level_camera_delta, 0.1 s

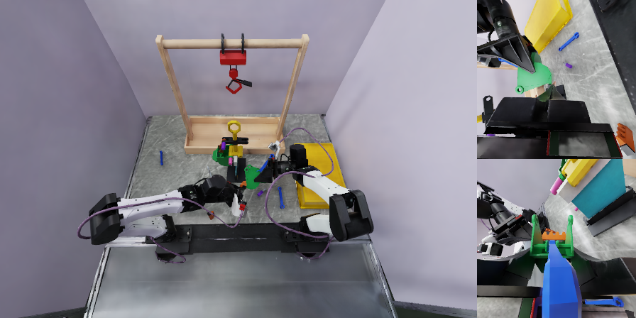R 88 795 399, -97 23 8, 22 73 64, 70. L 18 794 334, 84 49 22, -23 71 -67, 0. Camera 968, 0 85 53, 100 0 0

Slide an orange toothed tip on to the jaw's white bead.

R503503506504503497459 L466469508502480491513
